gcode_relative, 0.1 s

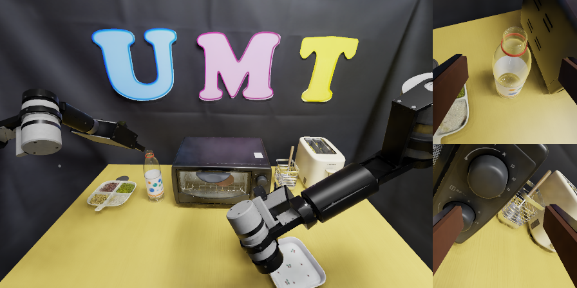R 638 -163 154, 94 -25 -24, -4 -78 63, 53. L 718 272 271, 67 -25 -70, -35 -94 0, 58. Base. Camera 122 2 582, 89 0 -45, 0 -100 0

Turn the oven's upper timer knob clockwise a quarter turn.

T1 G91 G1 X1.4 Y6.5 Z1.1 A-1.9 B-1.5 C0.7 S52.6
T2 G91 G1 X0.0 Y0.0 Z0.0 A0.0 B0.0 C0.0 S58.2
